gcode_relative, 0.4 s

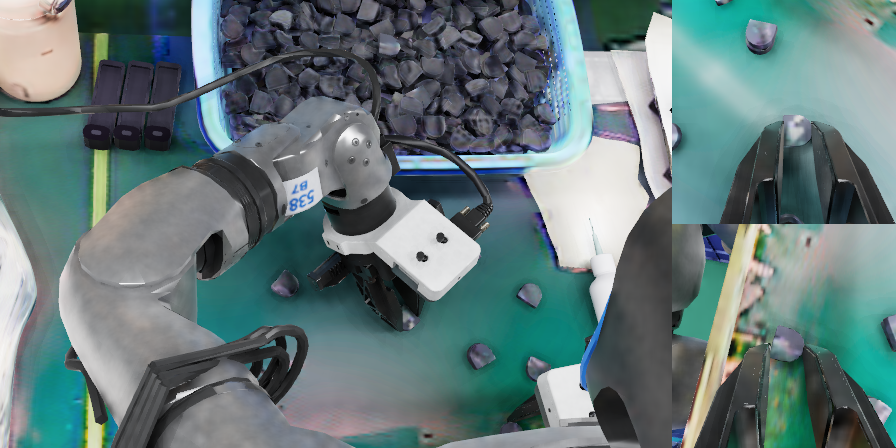R 91 -83 11, -11 58 -81, 99 17 0, 17. L 186 4 12, -52 -43 -74, -65 76 1, 15. Camera -4 201 718, 34 -19 -92, -6 -98 18

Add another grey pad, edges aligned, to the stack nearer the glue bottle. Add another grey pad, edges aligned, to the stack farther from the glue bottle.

T1 G91 G1 X2.2 Y-0.2 Z15.2 A-0.2 B0.5 C0.0 S11.2
T2 G91 G1 X-1.1 Y1.7 Z14.5 A0.1 B-0.1 C0.9 S11.6
